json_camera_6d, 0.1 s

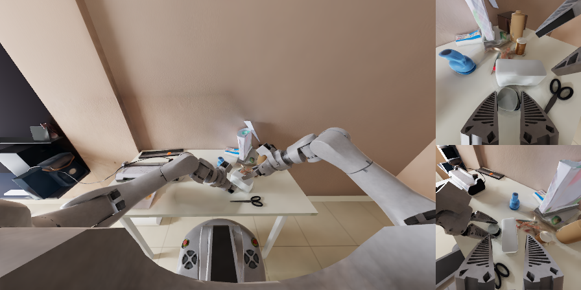R 176 158 684, -44 45 78, 71 -36 61, 96. L 78 247 739, 42 45 79, 73 35 -59, 65. Base. Camera 614, 0 -86 -51
{"right": {"position": [0.176, 0.158, 0.684], "rotation": [-0.551, -0.819, 0.160, 0.708, -0.357, 0.610], "gripper": 0.096}, "left": {"position": [0.078, 0.247, 0.739], "rotation": [0.535, -0.825, 0.182, 0.733, 0.346, -0.586], "gripper": 0.065}, "base": [0.000, 0.000, 0.000]}

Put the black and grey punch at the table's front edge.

{"right": {"position": [0.176, 0.158, 0.684], "rotation": [-0.551, -0.819, 0.159, 0.708, -0.358, 0.609], "gripper": 0.097}, "left": {"position": [0.078, 0.246, 0.739], "rotation": [0.535, -0.825, 0.182, 0.733, 0.346, -0.586], "gripper": 0.023}, "base": [0.000, 0.000, 0.000]}
